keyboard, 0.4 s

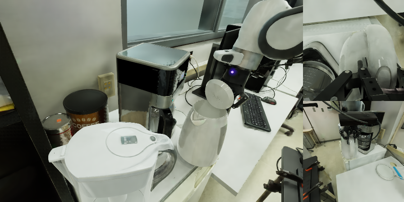R 275 328 468, -12 99 -10, 59 -1 -81, 33. Camera 650, 4 55 83, 100 -7 0

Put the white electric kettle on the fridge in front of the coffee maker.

> a10 f3 w6 q5 x33
